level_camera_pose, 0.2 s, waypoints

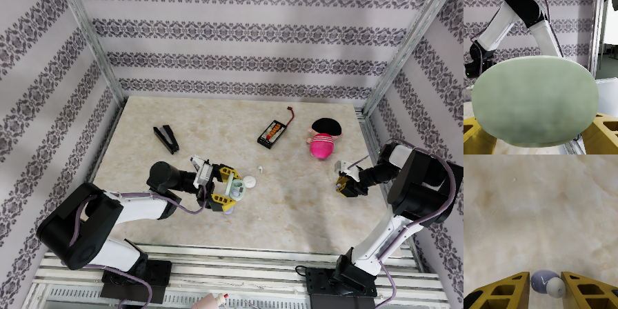R 395 795 412, -55 83 10, 28 7 96, 22. L 11 580 290, 96 -12 -25, -25 1 -97, 58. Camera 837, 0 82 57, 100 -1 0
R599699353445583510528507596022 L503645323596488475475501403058

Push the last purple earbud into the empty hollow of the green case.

R600695355448585508554526580019 L503645323596488475475501403051
